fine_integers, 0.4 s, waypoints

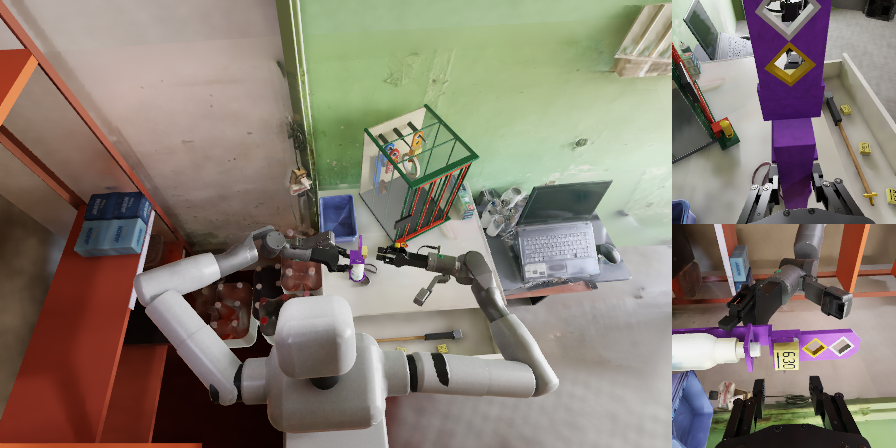R 350 -173 266, 25 97 0, -1 0 100, 42. L 361 -78 200, -6 -91 -42, -100 7 0, 30. Camera -133 -25 1241, 52 -1 -85, -5 -100 -1
34969,-17278,26596,2541,20822,20885,4180,36093,-7824,19953,14568,-15654,9367,2987

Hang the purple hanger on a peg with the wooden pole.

34970,-17288,26589,2540,20800,20893,4204,37438,-2884,17534,13274,-16138,8760,0
